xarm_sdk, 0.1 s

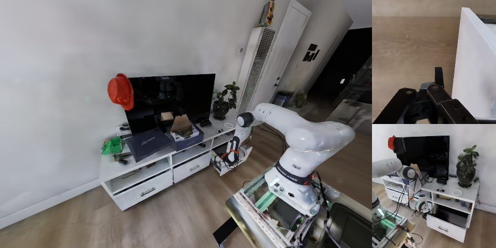R 394 -163 234, -3 -7 -100, 100 2 -3, 56. Camera -24 638 1242, 73 -42 -54, -49 -87 2
arm.set_servo_cartesian([394.3, -163.1, 234.1, -178.3, 3.9, 91.5])
arm.set_gripper_position(540)

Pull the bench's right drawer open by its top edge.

arm.set_servo_cartesian([355.4, -164.4, 246.9, -176.1, 4.8, 91.5])
arm.set_gripper_position(536)
